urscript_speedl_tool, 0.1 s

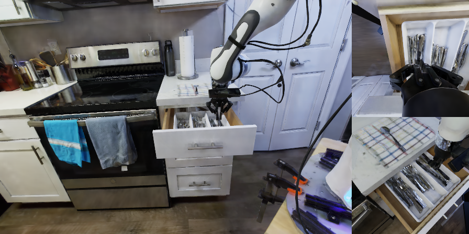R 197 409 798, 1 100 0, -100 1 9, 14. Camera 318, -3 44 90, 100 7 0

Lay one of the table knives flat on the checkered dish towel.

speedl(in_tool([0.021, 0.008, -0.011, -0.01, 0.09, -0.05]), a=5)
rq_move(255)
